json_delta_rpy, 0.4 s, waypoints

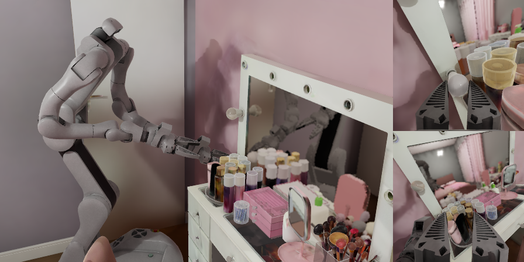R 411 -58 269, 93 18 -31, 7 -94 -33, 79. L 563 149 122, 91 17 -36, 6 -95 -29, 64. Camera 591 -1830 1013, -10 93 -34, 99 10 0

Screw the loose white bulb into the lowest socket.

{"right": {"position": {"x": 0.7, "y": 0.5, "z": 0.1}, "rotation": {"roll": 0.6, "pitch": 0.2, "yaw": 0.2}, "grip": 0.67}, "left": {"position": {"x": 2.4, "y": 0.2, "z": 5.1}, "rotation": {"roll": 11.8, "pitch": -1.0, "yaw": -3.3}, "grip": 0.49}}
